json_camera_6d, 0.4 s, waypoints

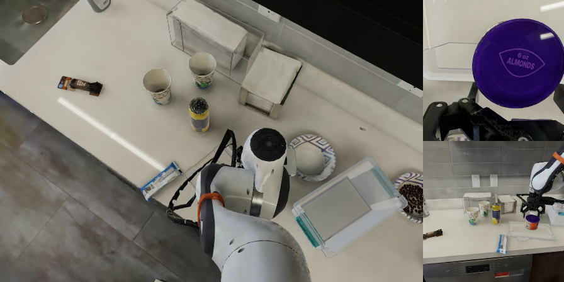R 121 97 921, 5 27 96, -67 -71 23, 88. Camera 959, 1 -33 -94
{"arm": {"position": [0.121, 0.097, 0.921], "rotation": [-0.744, 0.652, -0.147, -0.667, -0.709, 0.229], "gripper": 0.088}}

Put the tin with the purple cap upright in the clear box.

{"arm": {"position": [0.099, 0.123, 0.922], "rotation": [-0.754, 0.644, -0.130, -0.654, -0.715, 0.248], "gripper": 0.088}}
